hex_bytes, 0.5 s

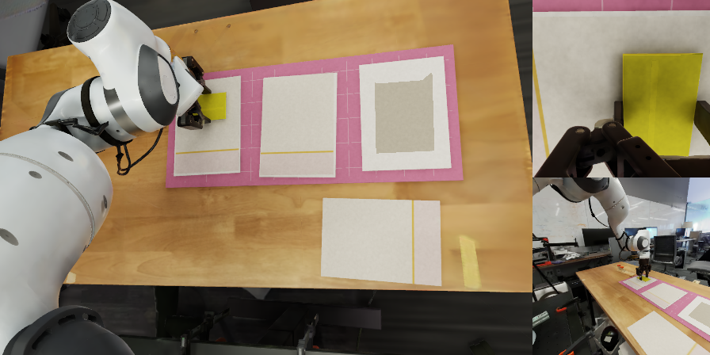R -325 689 275, 1 100 2, 0 -2 100, 59. Camera 706, -26 95 16, 97 26 0

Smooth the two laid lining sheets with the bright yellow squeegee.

8016827F3800800800C77
